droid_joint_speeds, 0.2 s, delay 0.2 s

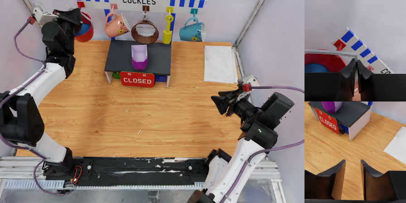R joints -39 37 45 -40 -68 -32, 221 -289 261, 83 53 -21, 54 -84 1, 29. L joints -7 95 71 38 -13 -45, 536 255 366, 97 11 21, -8 -68 73, 5. Camera -112 -39 855, 46 -1 -89, 0 -100 2

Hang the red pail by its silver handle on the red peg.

[0.00, 0.00, 0.00, 0.00, 0.00, 0.00, 0.64, 0.00, 0.22, 0.22, 0.01, -0.02, 0.00, 1.00]
